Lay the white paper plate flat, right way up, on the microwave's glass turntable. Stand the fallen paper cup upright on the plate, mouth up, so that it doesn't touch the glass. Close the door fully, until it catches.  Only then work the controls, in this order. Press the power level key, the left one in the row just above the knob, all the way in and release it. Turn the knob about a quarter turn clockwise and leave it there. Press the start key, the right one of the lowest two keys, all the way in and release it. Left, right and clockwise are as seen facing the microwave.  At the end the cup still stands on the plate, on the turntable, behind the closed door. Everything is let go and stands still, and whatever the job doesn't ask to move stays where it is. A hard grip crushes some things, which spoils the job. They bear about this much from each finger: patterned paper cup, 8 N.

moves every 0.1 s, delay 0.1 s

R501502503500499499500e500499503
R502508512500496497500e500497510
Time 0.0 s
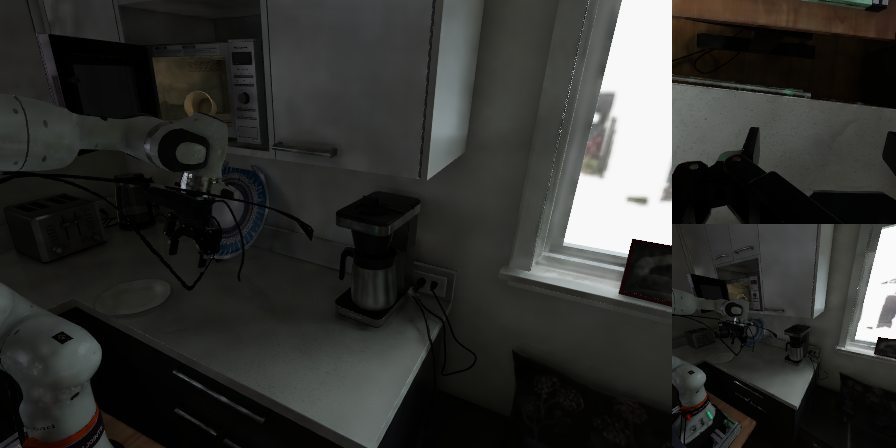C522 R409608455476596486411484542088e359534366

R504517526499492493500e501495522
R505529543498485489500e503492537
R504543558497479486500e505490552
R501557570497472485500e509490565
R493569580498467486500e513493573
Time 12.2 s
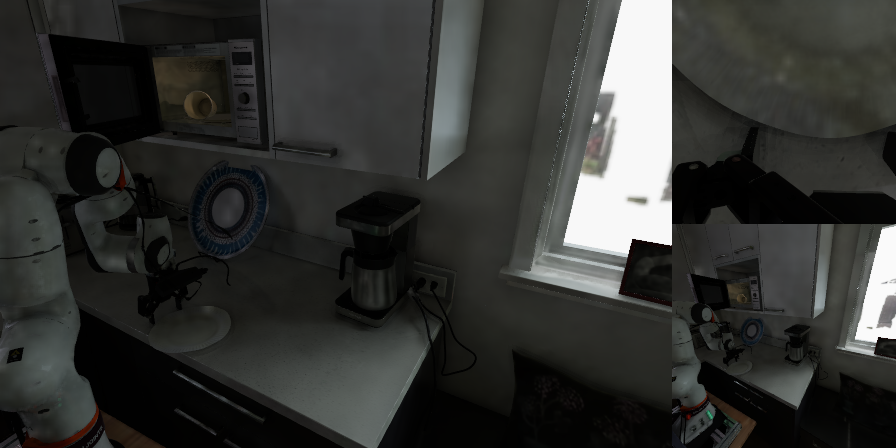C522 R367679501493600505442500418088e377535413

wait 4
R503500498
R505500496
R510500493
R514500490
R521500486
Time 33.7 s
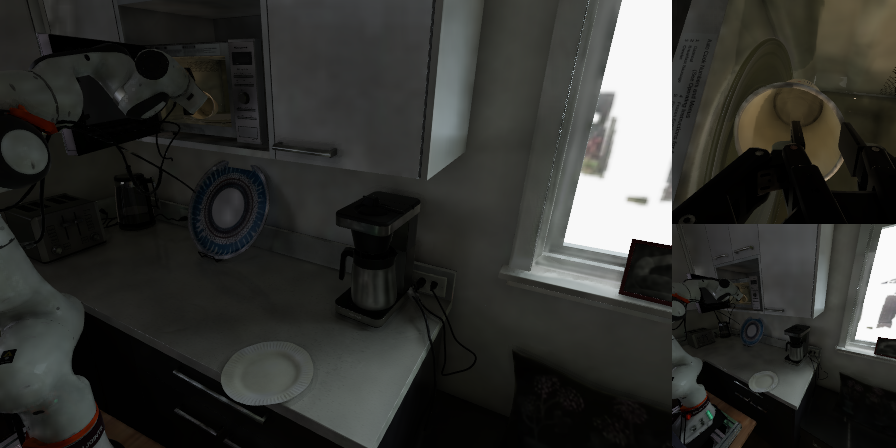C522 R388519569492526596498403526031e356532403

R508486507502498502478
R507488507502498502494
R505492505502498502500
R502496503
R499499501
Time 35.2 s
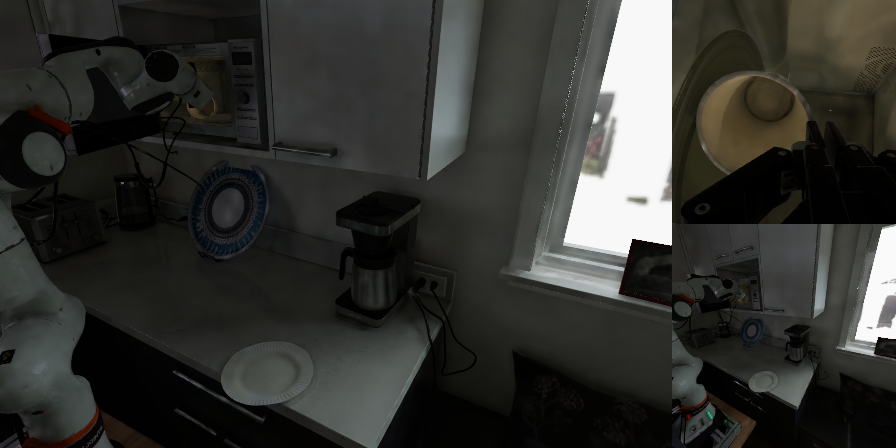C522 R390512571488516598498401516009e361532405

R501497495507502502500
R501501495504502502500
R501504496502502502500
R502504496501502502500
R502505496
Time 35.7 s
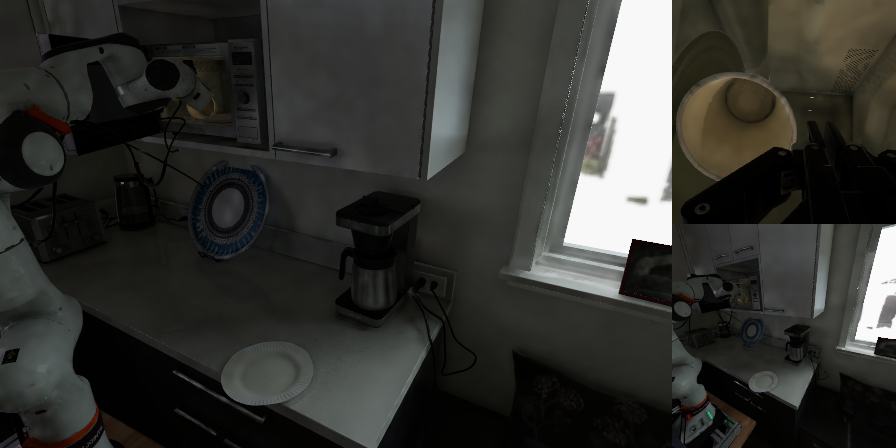C522 R390509570488509599498400509009e361532404

R502505496
R502505497
R501503497
R500501497
R499500497
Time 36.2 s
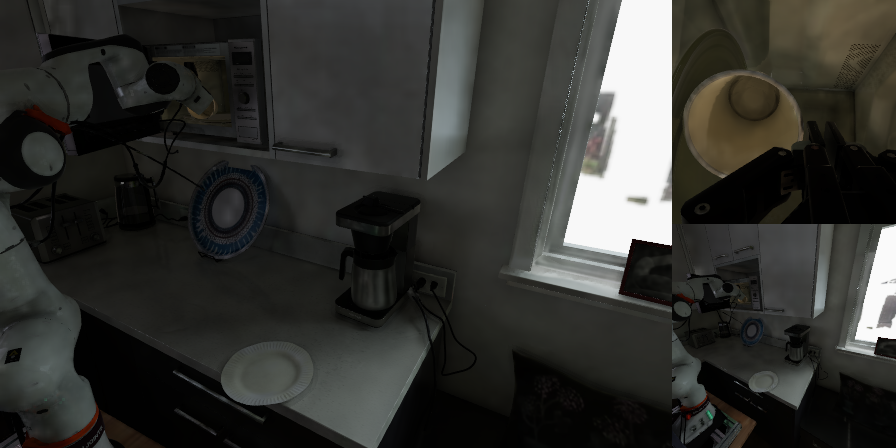C522 R391511570489508599500400508009e361532404

R499499498
R499500498
hold
hold
hold
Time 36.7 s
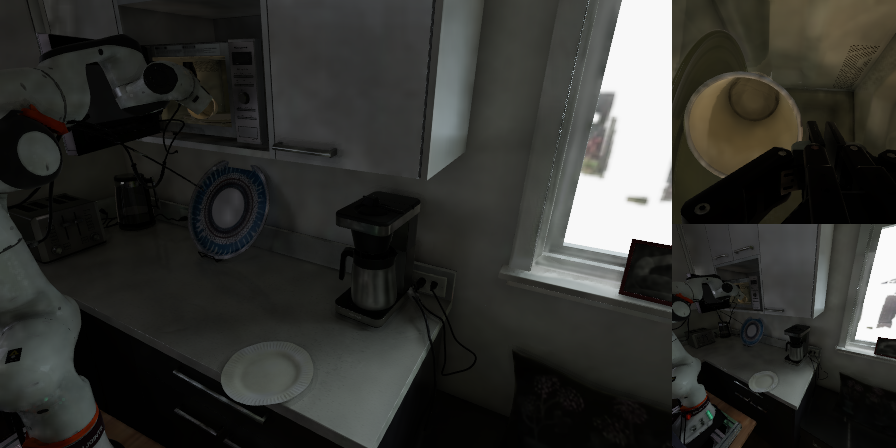C522 R390510569489508599500400508009e360532404

hold
hold
R501500496
R502501492
R502506490496500499525
R500511491492500498525
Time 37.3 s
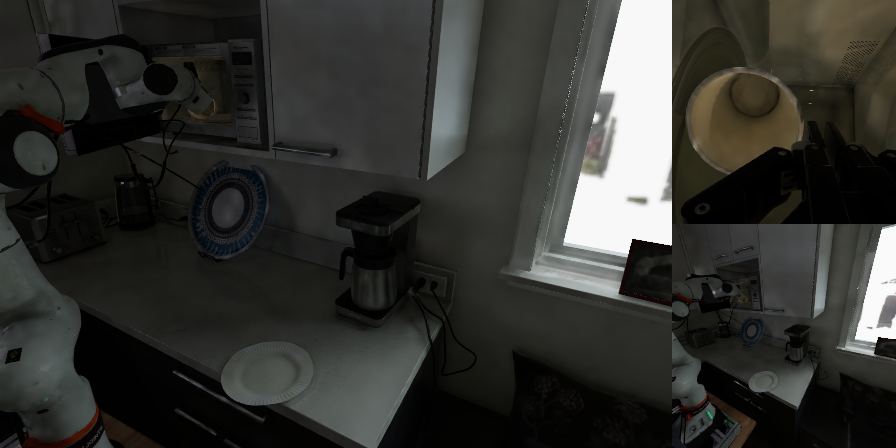C522 R391510569490508599501400508009e359532403

R498513495491499499524
R499514500490500499511
R500512505492500499500
R500509509494500500500
R499507512495499500500
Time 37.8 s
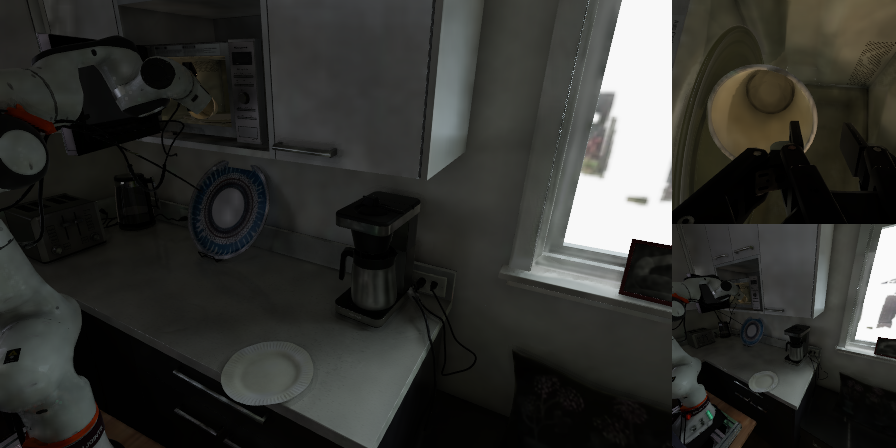C522 R391513567491514599499401514034e356532402

R498505514496499501500
R499503516
R500500518
R502497519
R502494520
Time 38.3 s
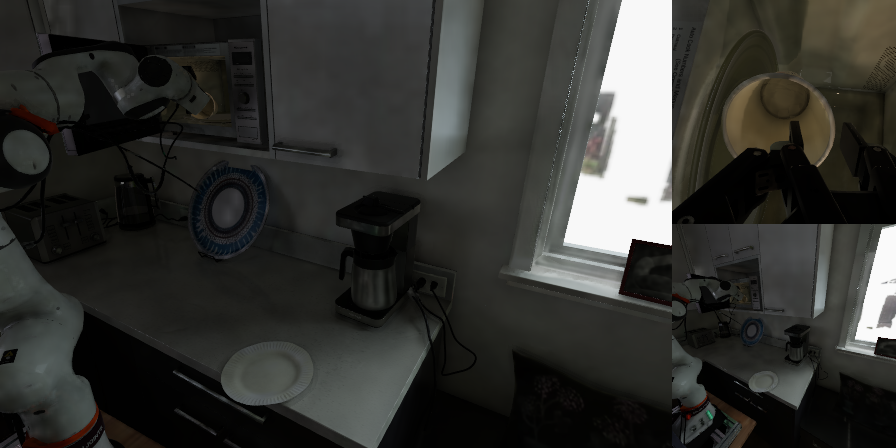C522 R390516569492519598497402519034e357532403

R503491521502498502500
R503489521502498503500
R503488517502498503500
R503488517502497503500
R502487516502498503500
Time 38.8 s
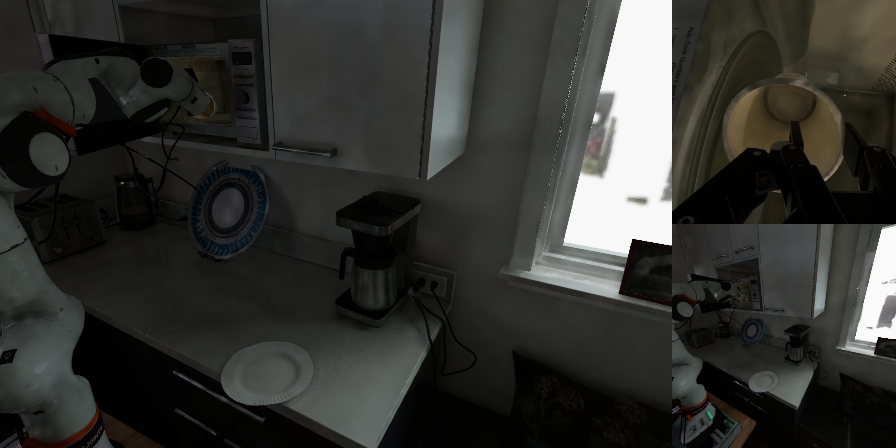C522 R390518573493520598497402520034e361532406

R502487515502498503500
R502487514503498504500
R502487514503497503500
R502487512503498503500
R502487511503498503500
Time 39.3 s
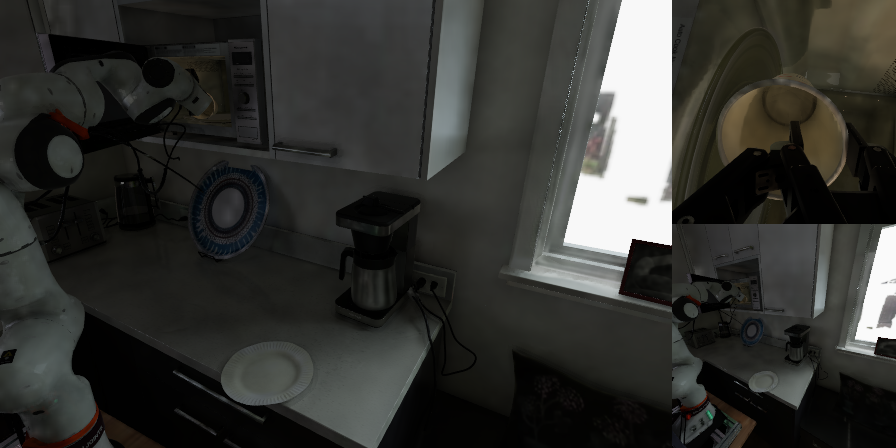C522 R390518575493521598497402520034e365533407

R501486510503498504500
R500487509502497503500
R500487508502497503500
R500487508502497503500
R502490508502498503500
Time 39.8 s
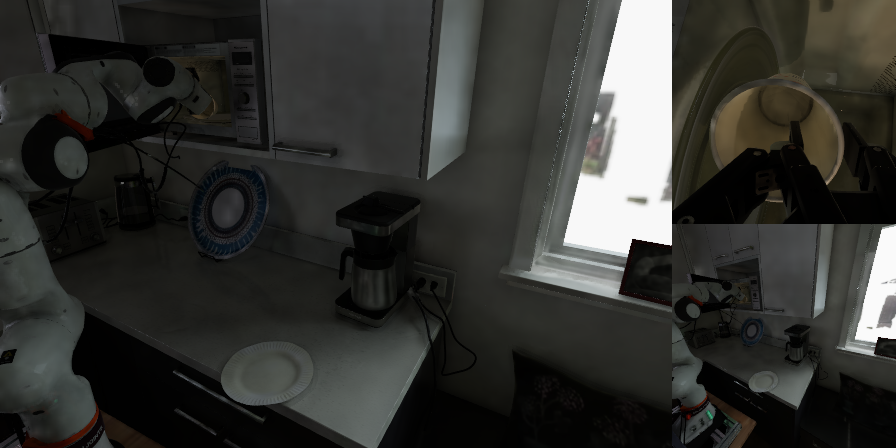C522 R389517576492520598497402520034e367533408

R504495506501498503500
R506500505
R504503503
R501503501
R498502499
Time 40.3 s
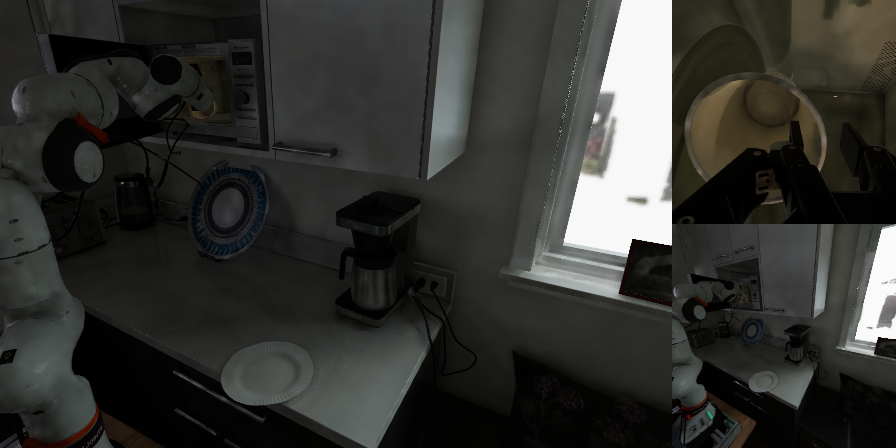C522 R391515578490518598500402518034e372533410

R496501498
R497501498
R498501498
R500501498
R500501498
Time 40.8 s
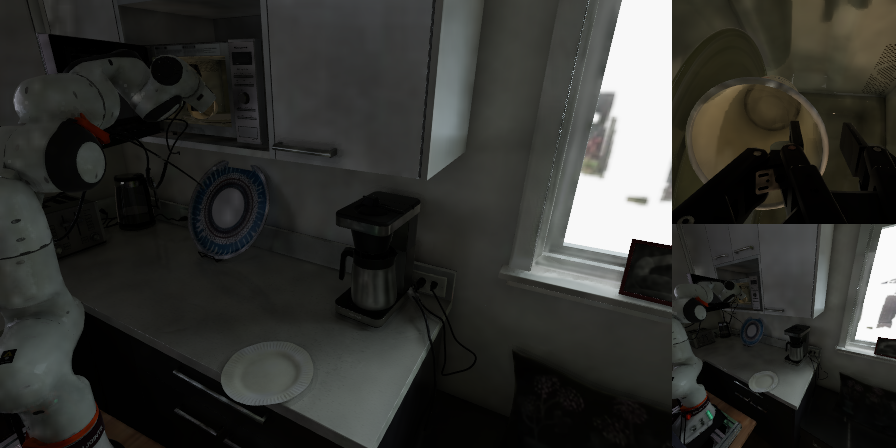C522 R390515578489518598500402518034e372533410

R501501498
R501501498
R501501498
R501501498
R502502498
R502502499
R501503499
R500504500
R499504500
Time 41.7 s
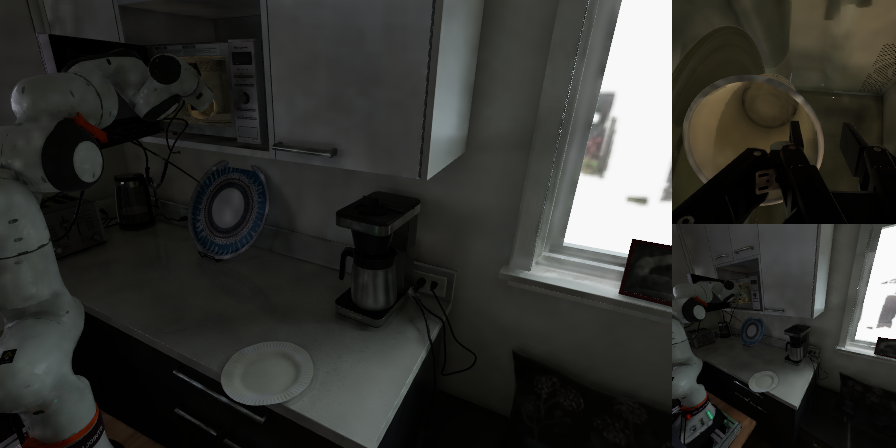C522 R390514578490518598499402518034e371533410

R499502500
hold
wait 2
R500501501
R500502501
R500502501500500500476
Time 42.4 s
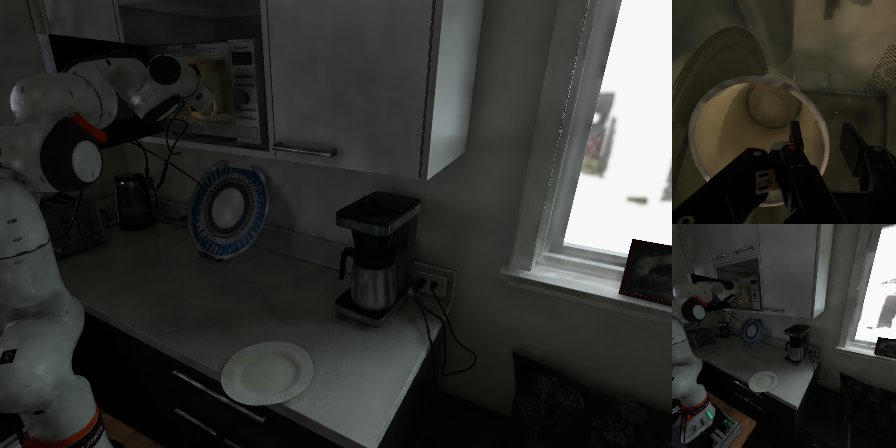C522 R390515578490518598499402518034e371533410

R500502501500500500476
R500501501501500500477
R500500501501500500492
hold
hold
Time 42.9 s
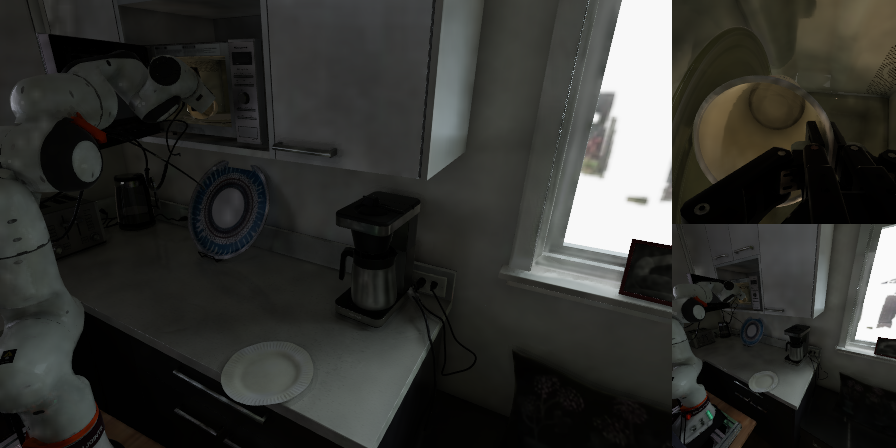C522 R390516578490519598499402519010e371533410

hold
hold
hold
hold
hold
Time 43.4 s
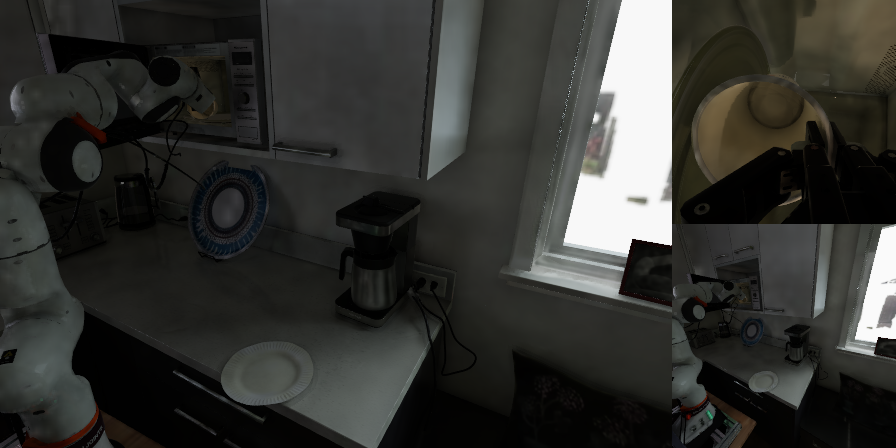C522 R390516578490518598499402518010e371533410

R500497500502500501500
R500494499504500501500
R500491498506500500500
R499488497508500500500
R498486497508500500500
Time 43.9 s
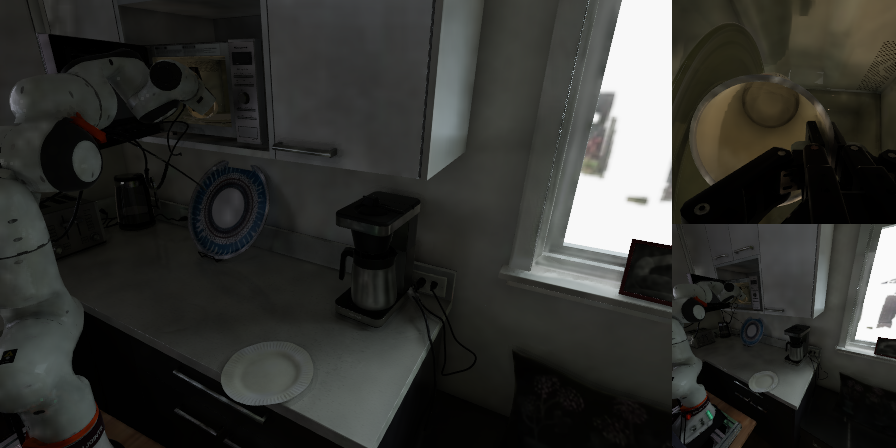C522 R391515578490515598500401515010e371533410

R497485497508499500500
R496485497505499500500
R497486498503499500500
R497487498
R497489498
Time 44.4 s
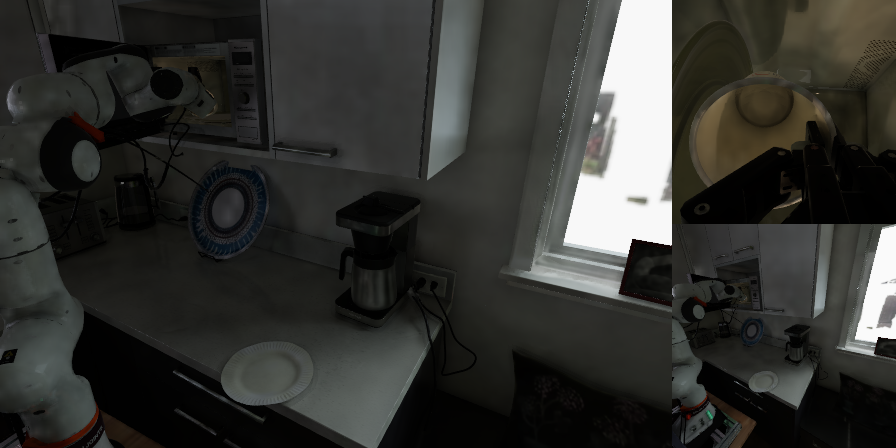C522 R391514577490508599499400508010e370533410

R497490499
R497490499
R497491499
R499494499
R500497499
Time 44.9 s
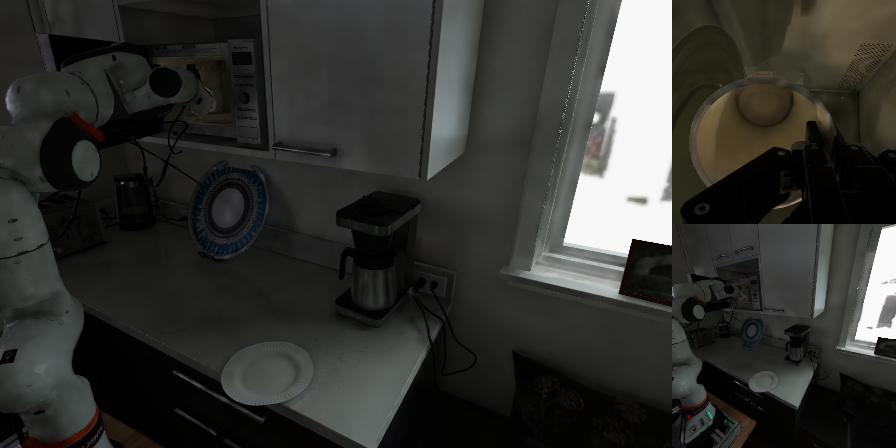C522 R390512577490507599499400507010e370533410

hold
R502501500
R502502500
R501502500
hold
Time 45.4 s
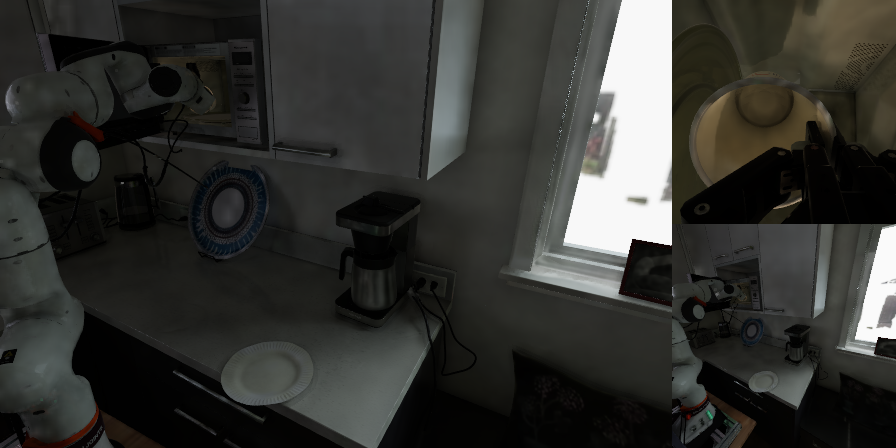C522 R390511577490506599499400506010e370533410

hold
hold
hold
hold
hold
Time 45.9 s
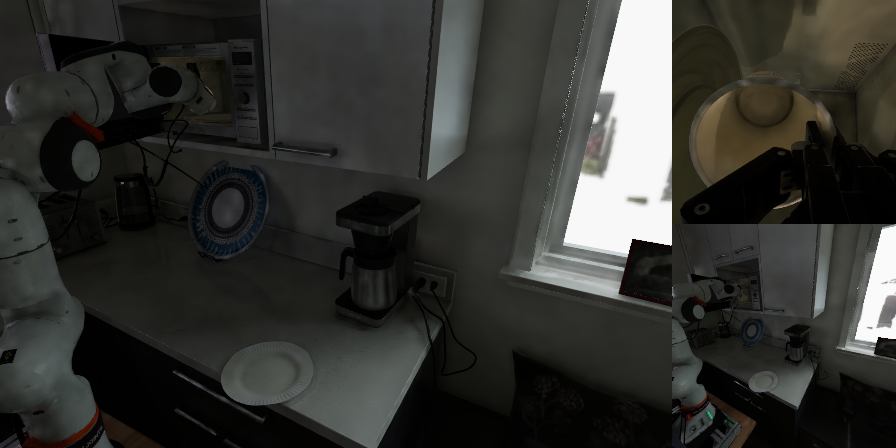C522 R390511577490506599500400506010e370533409

hold
R501501496
R501501492
R502500483
R503500474
R505500463501502497500
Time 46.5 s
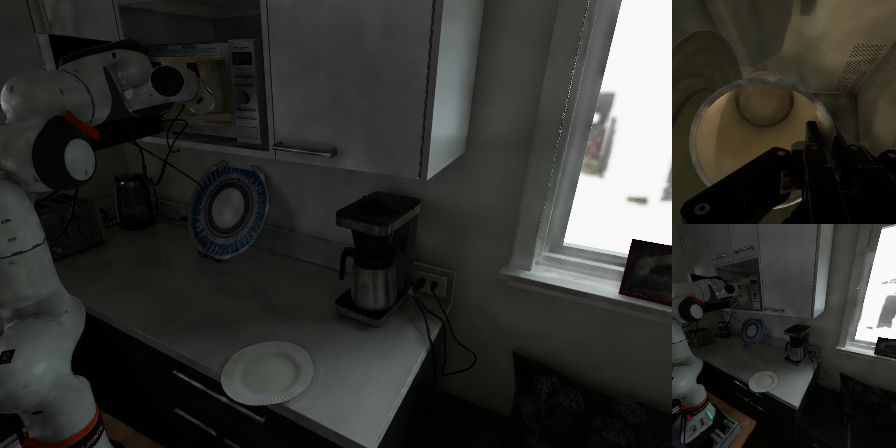C522 R390511576488507599502400507010e367533408

R506499454501503496500
R506499448501503496500
R504499444501503496500
R503500442501502497500
R502501442502502498500
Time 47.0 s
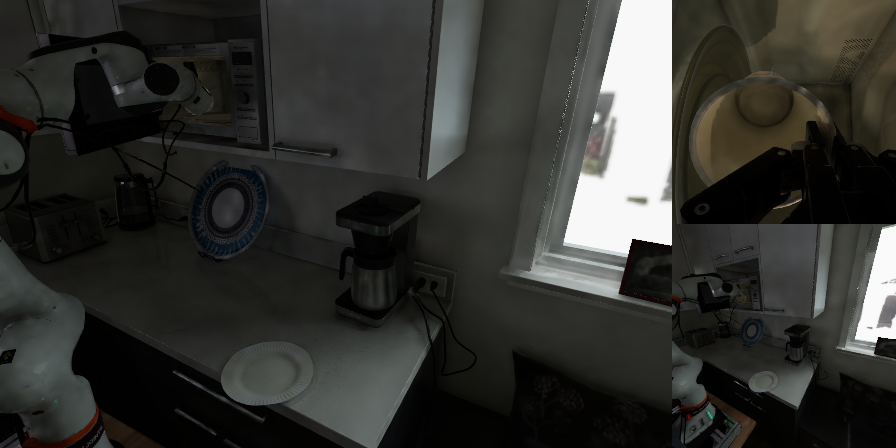C522 R393510561489508599501400508010e350533399

R501501452
R501502452
R500502451
R501502448
R500501457
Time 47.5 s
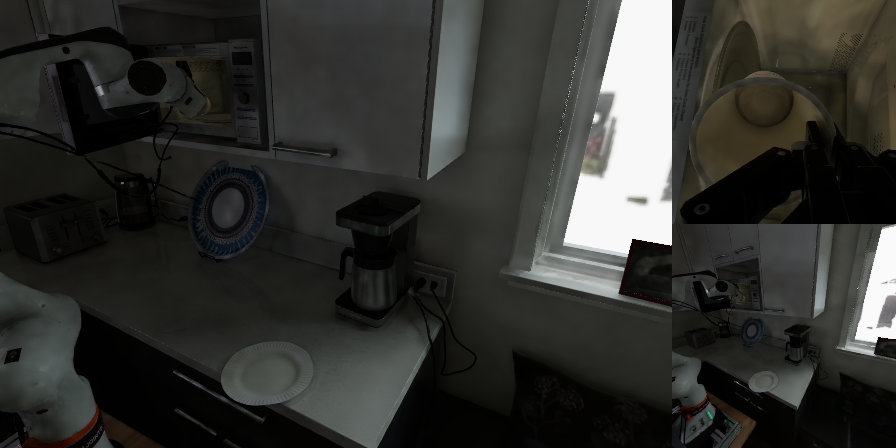C522 R395510545491509599500400509010e337536389

R498501456503499500500
R497501454503499500500
R498501450503498501500
R498501458503498501500
R499504457
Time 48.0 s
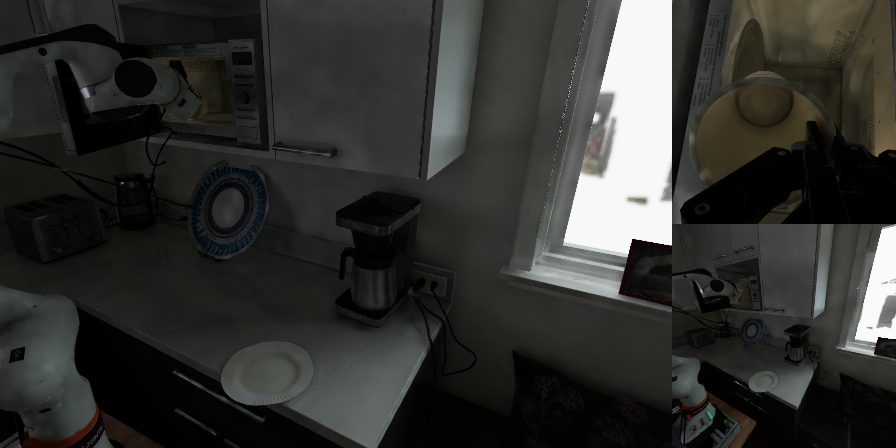C522 R397510529491509599499400508010e329540381

R500508456
R501511452501499500500
R500510460
R501516461500499499500
R503522462499499499500
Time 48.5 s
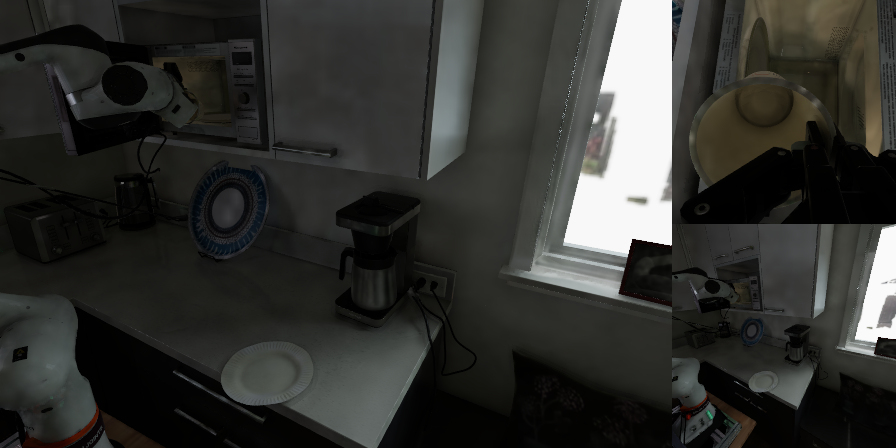C522 R399512515492508599500400508010e323545374

R506528460
R504523468499498499500
R505527470499498499500
R505531472498498498500
R508536471498498498500
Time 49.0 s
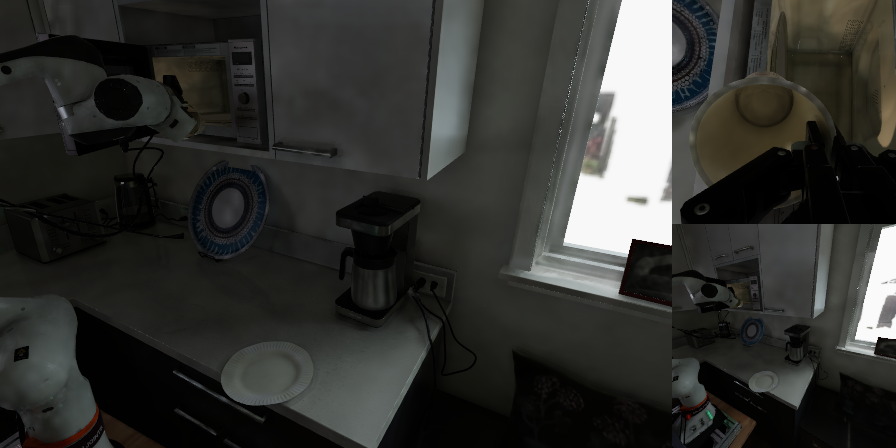C522 R403520503493511599502401511010e319549368

R505529477499498497500
R505530476499498497500
R505532475499498496500
R507536473499497496500
R504528477500497496500
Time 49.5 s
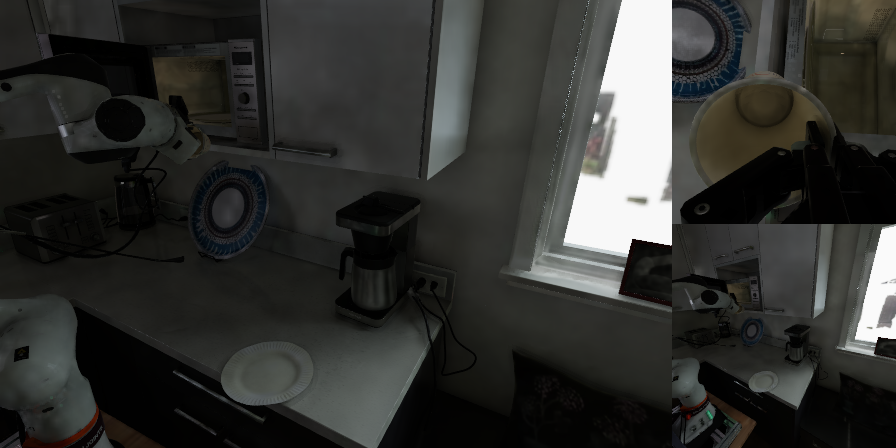C522 R407531495494515599503401515010e317552365

R505529477500497496500
R506531476499497496500
R508535474499498496500
R505528479500497496500
R506528478500498496500
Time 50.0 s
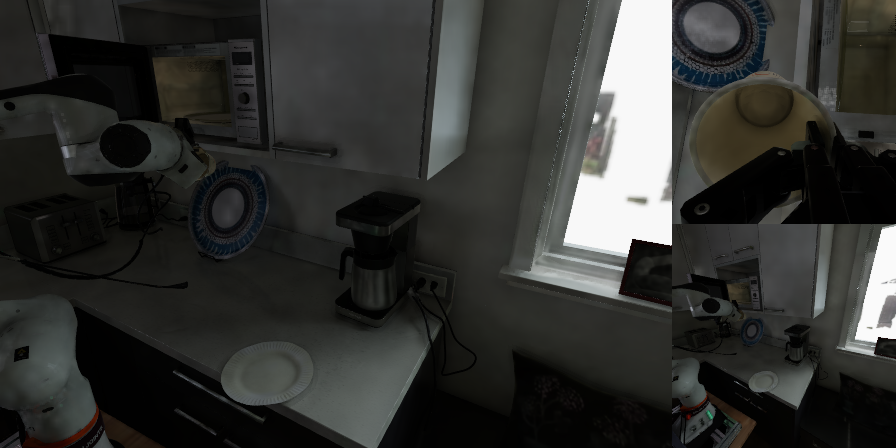C522 R412543486495518598503402518010e315554362

R507530477499498496500
R509534475499498496500
R507527479500498496500
R508528479500498496500
R510530477499498495500
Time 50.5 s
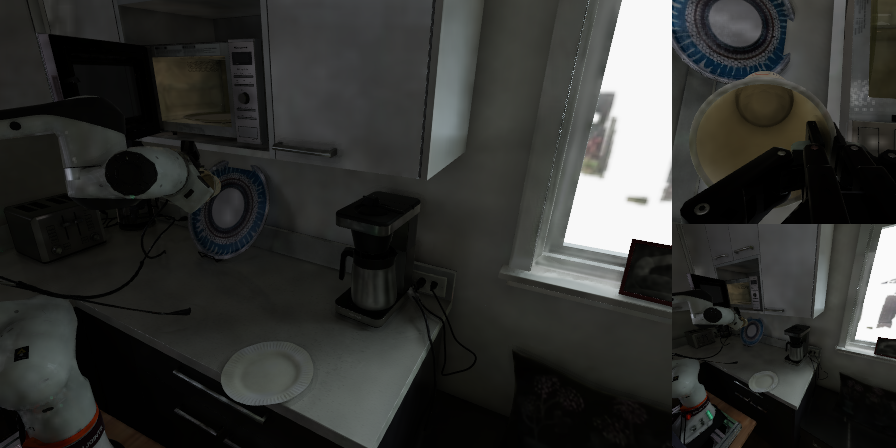C522 R417555478495521598504402521010e315556360

R513534475499498495500
R510527479500498495500
R510528479500498496500
R511530479499498496500
R514534477499498495500
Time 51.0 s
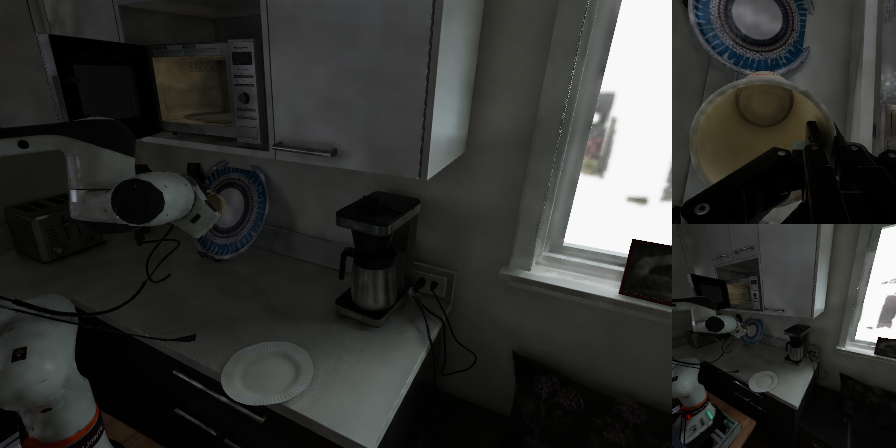C522 R422565470496524597504403524010e315556360

R512527482500498495500
R513529482500498496500
R515531481499498496500
R518536479499498496500
R517530484499498496500
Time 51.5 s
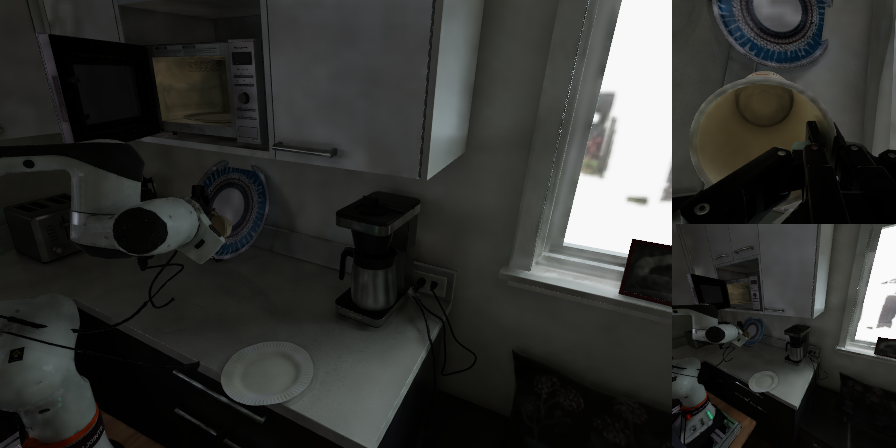C522 R426576462497526596503404526010e314556360

R519532484499498497500e519479510
R520535484498497497500e523475512
R523539480498497497500
R521533484498497497500
R522534484498497497500
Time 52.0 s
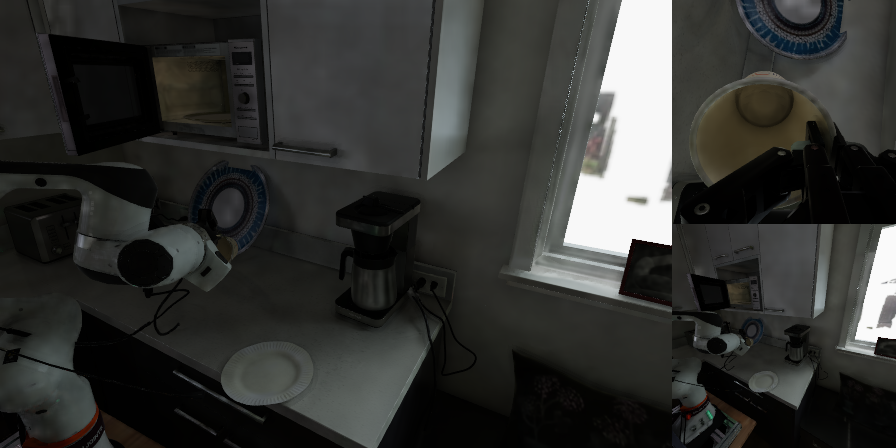C522 R431588453498529596503404529010e316553363

R522536483498497497500
R523540480498497497500
R520533484498497497500
R520535483498498497500
R521537482498497497500
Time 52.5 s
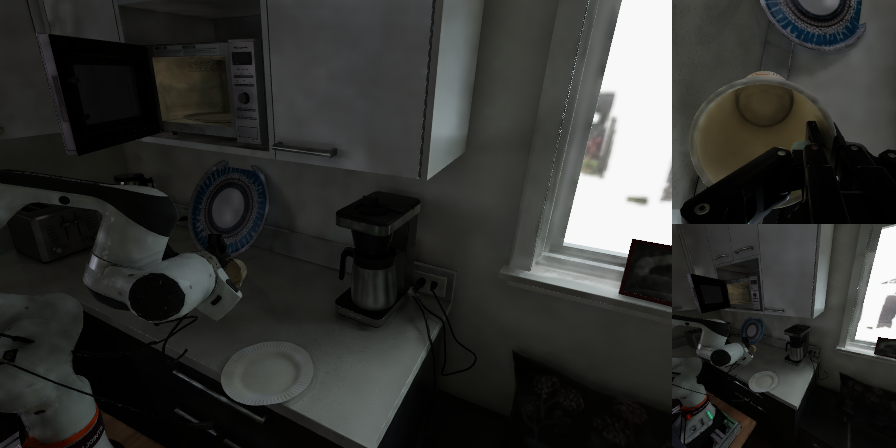C522 R437599446499531595503405531010e323547365

R523540479497497497500
R521533483498497497500
R523535482497497497500
R524536481497497497500e551473514
R526540477496497497500e557473516
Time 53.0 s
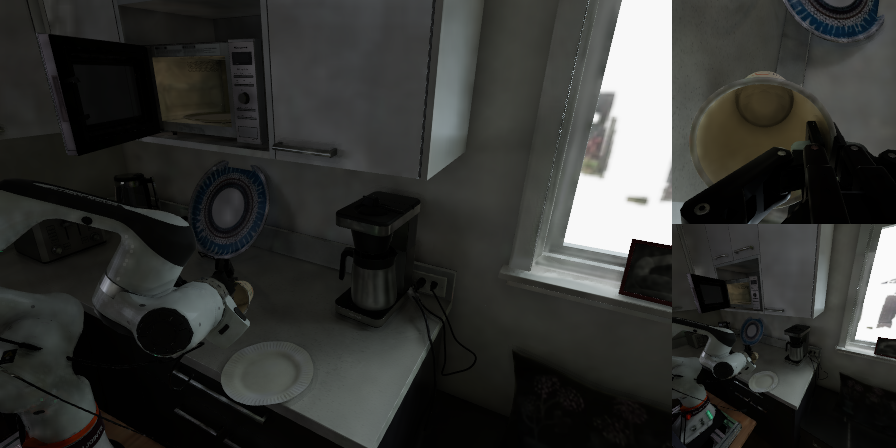C522 R442611439500533595504406533010e332542367

R523534481497497497500
R524537480497497497500
R525539479496496497500
R525542477496496497500
R522537481496496497500
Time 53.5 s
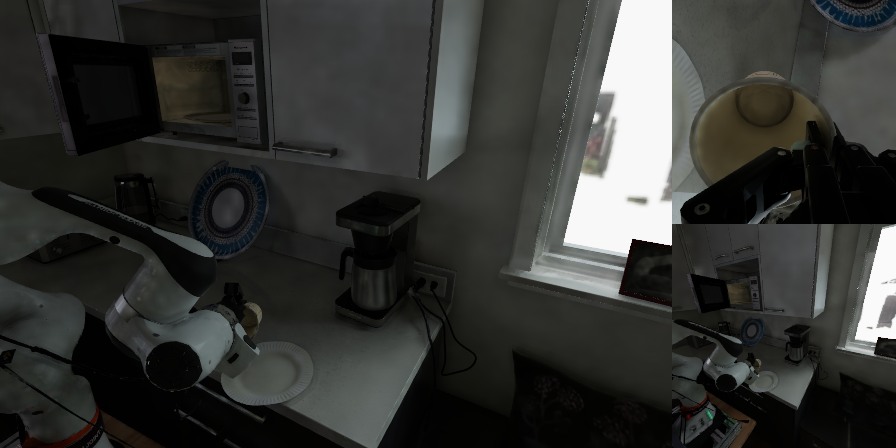C522 R448621431501535594504406535010e343536370

R521536483496496497500
R519533486496496497500
R517529488497495497500
R516526490497495497500
R515524492497495497500
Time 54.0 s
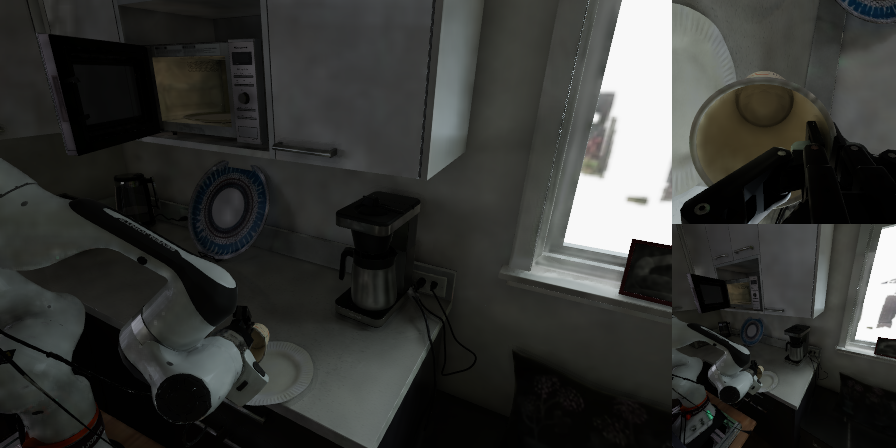C522 R452630425502537593504407537010e355533373

R513522494497496497500
R512520496498496497500
R511518497498496496500
R511517497498496496500
R512517497498496496500
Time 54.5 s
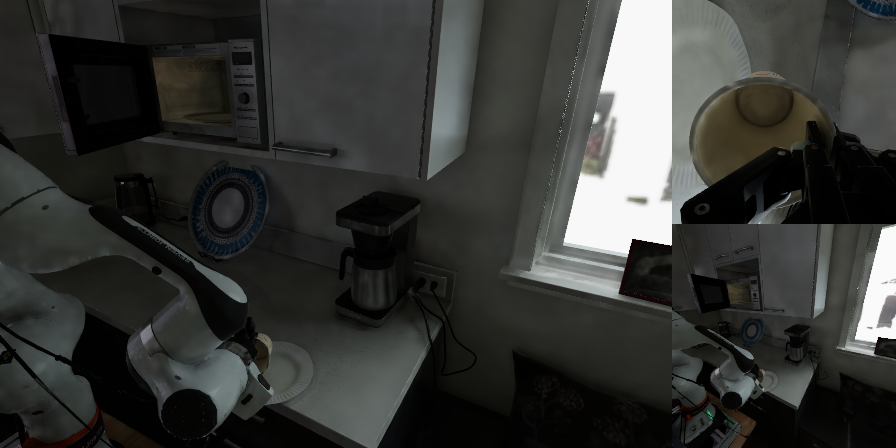C522 R454635422501538592505408538010e362531375

R511516499498496496500
R510514500498496496500
R509512502498496496500
R508511503499496496500
R508510503499496496500
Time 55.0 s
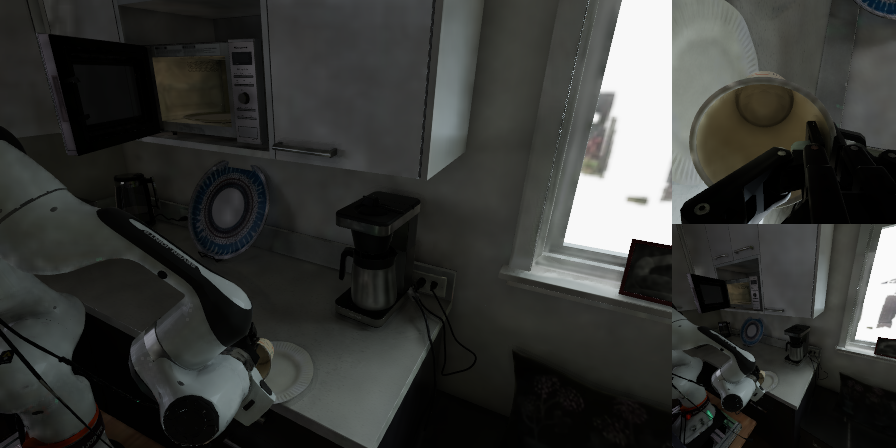C522 R455636420502539592505408539010e365531375

R508510503499496496500
R507510503499496497500
R506508503499497499500
R504505502
R503502501
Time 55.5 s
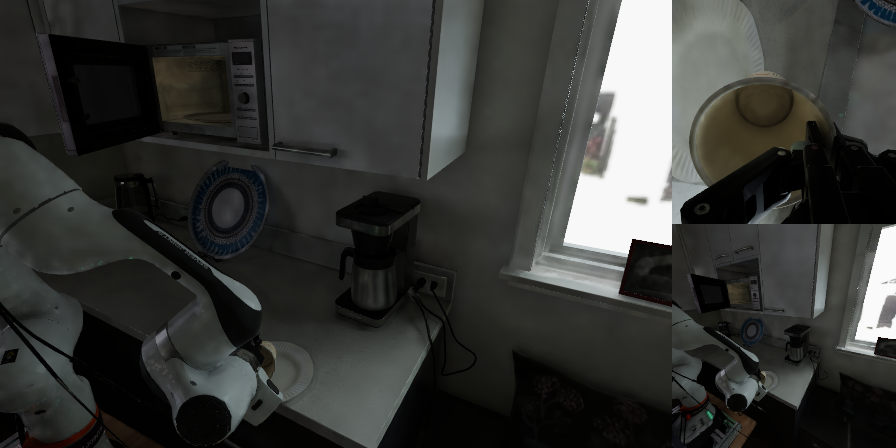C522 R456638421499540592501408540010e369531376

R502498500
R500496500
R499496500
R499496500
R498496501
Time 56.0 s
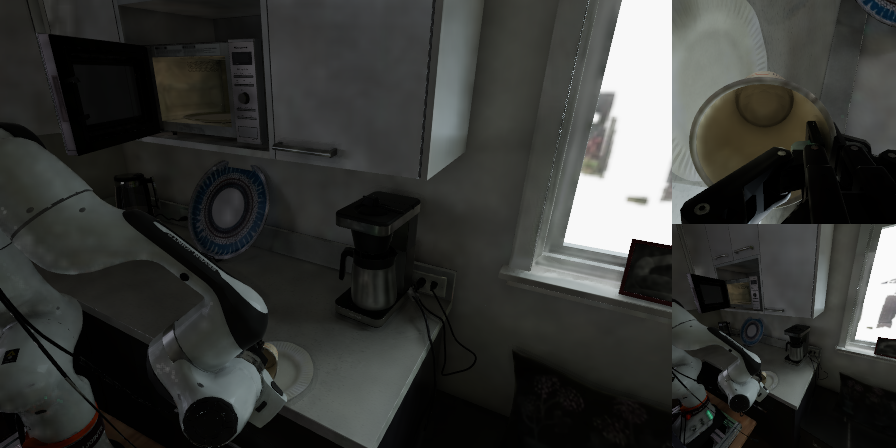C522 R458640421498540592501408540010e372531377

R498497501
R498497501
R498497501
R498497501
R498497501
R498497501
R497498500
R497500500
R497501500
R499501499
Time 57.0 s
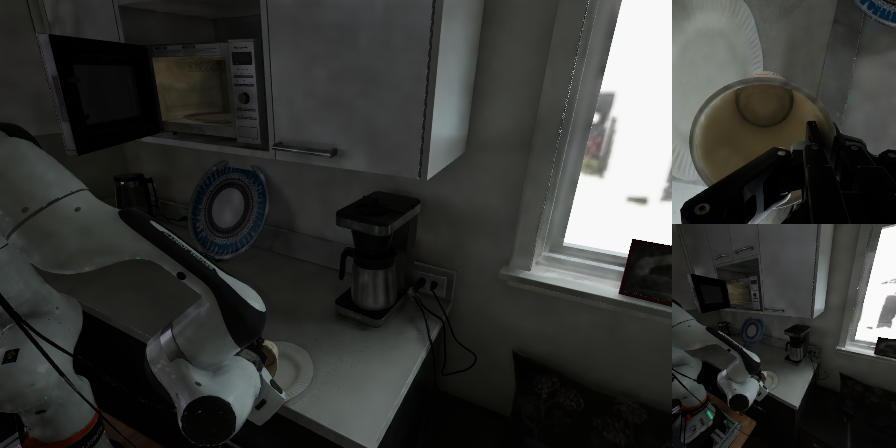C522 R457638422499539592500408539010e371531376

R500501498
R501501498
hold
hold
hold
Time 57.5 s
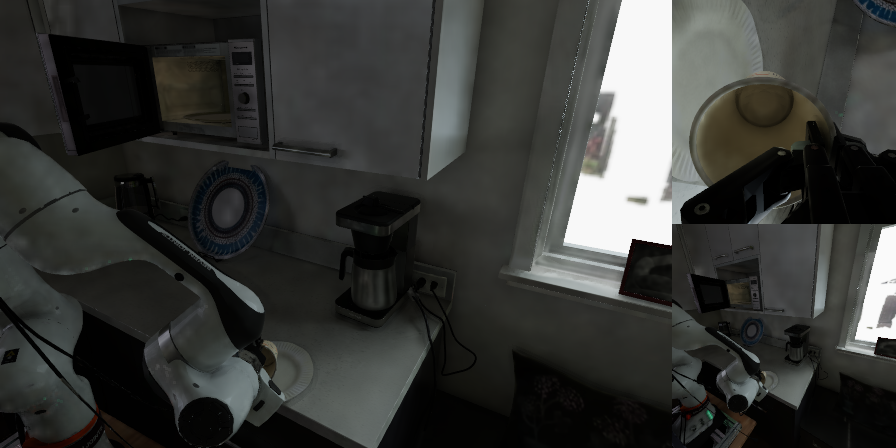C522 R457639421499539592500408539010e370531376

hold
R499507502497500500500
R499513503495500500500
R497521506491500500500
R496526509489500500500
R496525513487500500500
R496521516486499500500
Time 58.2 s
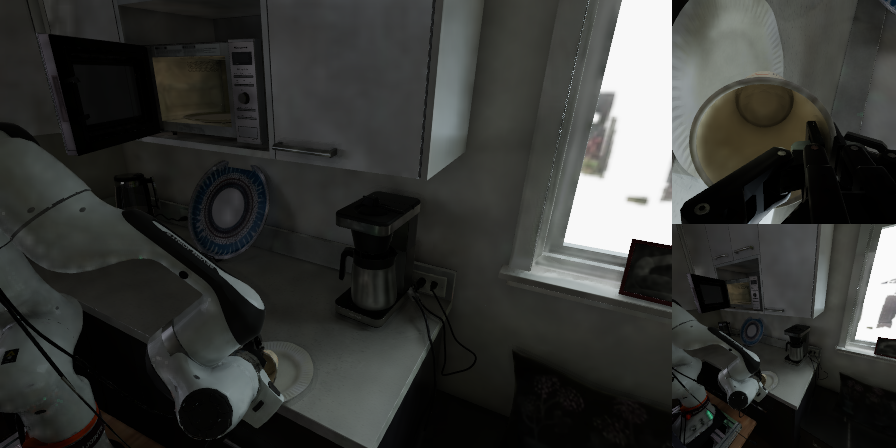C522 R457645422500547588501412547010e370531377

R497511521483499500500
R497502525479499500500
R496497528476498500500
R495494529474497499500
R494495529474497499500
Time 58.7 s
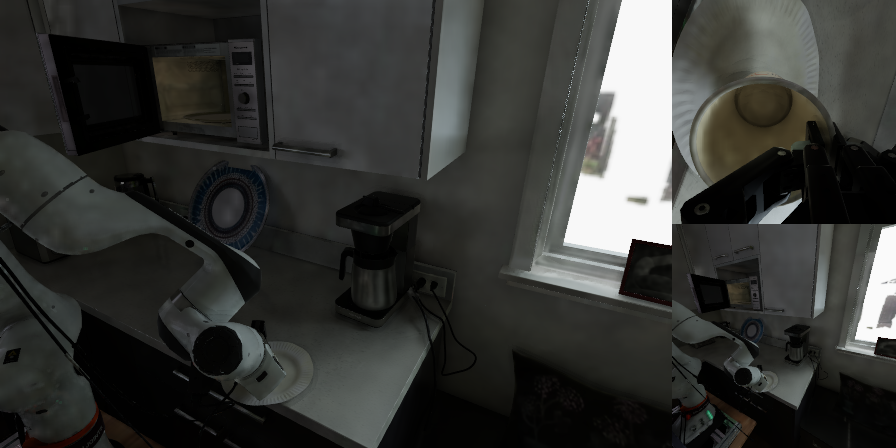C522 R458649429500567574503426567010e364531379

R494499528474497499500
R495504527474497500500
R495508527473497501500
R497511527473497501500
R499511528473497501500
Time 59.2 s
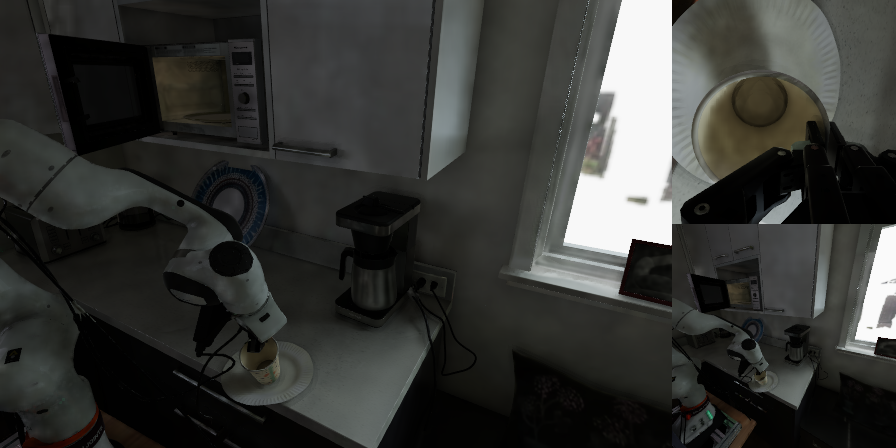C522 R456647437501586551503449586010e356531381

R502512525475497501500
R505514521477497502500
R508517517478497503500
R509520516479497504500
R508520515482497506500
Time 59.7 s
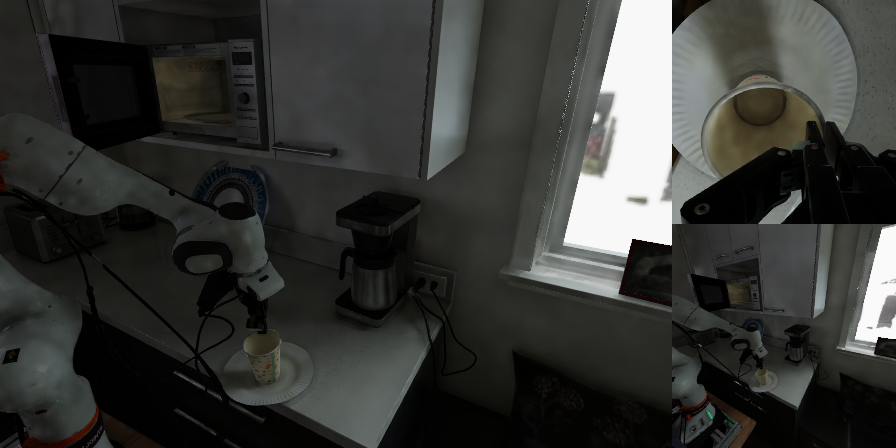C522 R455648446504598520503480598010e356531388

R506519514484497506500
R506515510489497506500
R506512506493497506500
R505510503495497506520
R504509501496497505520
